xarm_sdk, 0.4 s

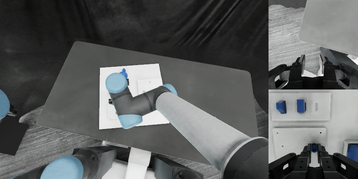R 329 125 43, 0 0 -100, 26 -97 0, 11. L 164 506 268, 0 0 -100, 26 -96 0, 29. Camera 143 26 758, 37 7 -93, 18 -98 0
right.set_servo_cartesian([329.4, 125.0, 42.6, 180.0, -0.2, 14.9])
right.set_gripper_position(112)
left.set_servo_cartesian([163.9, 505.9, 267.9, -179.8, 0.2, 15.3])
left.set_gripper_position(289)

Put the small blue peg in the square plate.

right.set_servo_cartesian([329.9, 125.2, 42.5, 180.0, -0.3, 14.9])
right.set_gripper_position(302)
left.set_servo_cartesian([164.0, 505.9, 267.9, -179.7, 0.2, 15.3])
left.set_gripper_position(290)
